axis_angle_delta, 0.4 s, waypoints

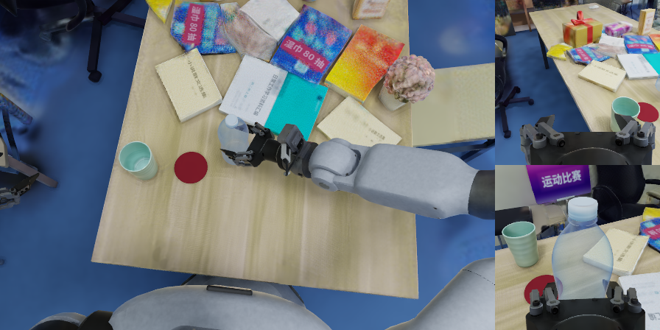R 457 56 121, 34 77 -54, 92 -40 0, 67. L 299 456 270, 76 -29 -58, -37 -93 -2, 90. Camera 121 -24 982, 30 3 -95, 11 -99 0

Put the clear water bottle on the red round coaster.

right position: -4.2 11.4 -1.3; rotation: 0.14 0.01 0.99 8.7; gripper: 5.4
